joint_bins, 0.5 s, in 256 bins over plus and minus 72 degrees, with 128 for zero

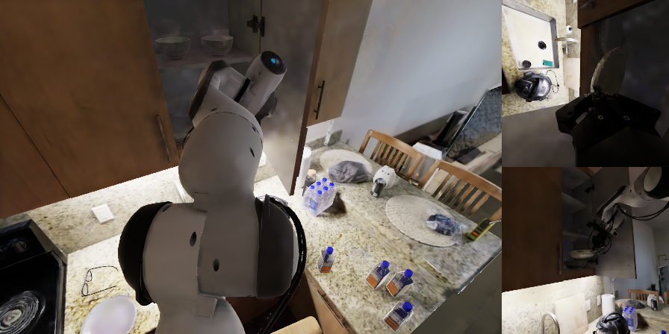R joints 1 1 -29 -97 34 130 39, 664 -242 805, 68 11 -73, 71 15 69, 5. Camera -94 -19 1199, 73 -29 -62, -36 -93 1

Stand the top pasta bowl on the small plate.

127 116 122 93 141 127 83 1
